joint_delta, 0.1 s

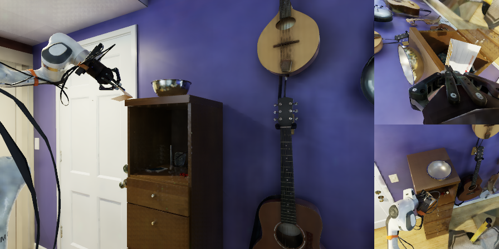R joints 119 59 -133 -111 14 115 -51, 492 57 412, 55 -57 -61, -35 51 -79, 1. Camera -160 -713 253, 84 54 0, 54 -84 0

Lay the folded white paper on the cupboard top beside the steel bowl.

R405401554697486400522499
